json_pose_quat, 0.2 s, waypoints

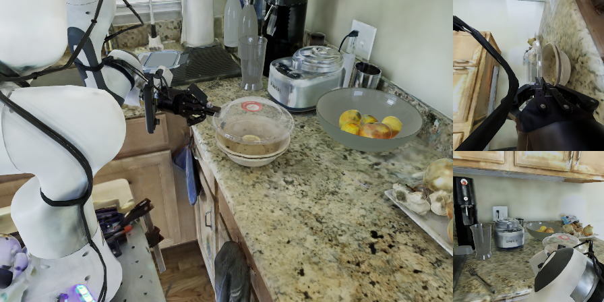R 400 327 121, 71 -70 -6, -4 4 -100, 10. Camera 90 -454 611, 32 73 -60, 92 -40 0
{"arm": {"position": [0.400, 0.327, 0.121], "rotation": [0.266, -0.281, 0.670, -0.634], "gripper": 0.010}}

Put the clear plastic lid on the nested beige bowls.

{"arm": {"position": [0.401, 0.326, 0.110], "rotation": [0.261, -0.285, 0.674, -0.630], "gripper": 0.000}}
